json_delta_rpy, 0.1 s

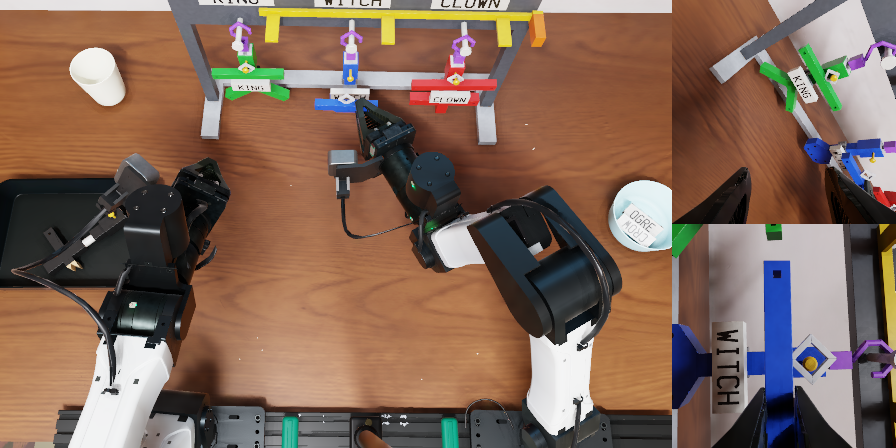R 466 6 144, 87 49 1, 0 -1 100, 13. L 328 226 198, 89 -6 -46, 37 -52 77, 40. Camera 10 43 892, 34 1 -94, 1 -100 0

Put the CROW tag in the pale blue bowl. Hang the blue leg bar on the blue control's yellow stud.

{"right": {"grip": 0.00}, "left": {"grip": 0.45}}
